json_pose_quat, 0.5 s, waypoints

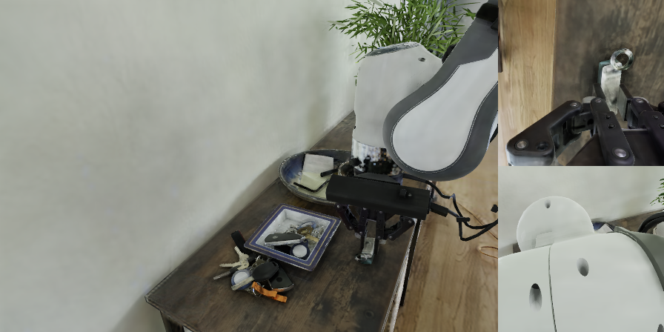R 497 -58 22, 0 -2 -100, 100 9 0, 19. Camera 400 420 427, 54 -71 -45, -82 -57 -8
{"arm": {"position": [0.497, -0.058, 0.022], "rotation": [0.006, 0.675, 0.737, -0.006], "gripper": 0.019}}

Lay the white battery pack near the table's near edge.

{"arm": {"position": [0.499, -0.055, 0.018], "rotation": [0.000, 0.678, 0.735, 0.000], "gripper": 0.036}}
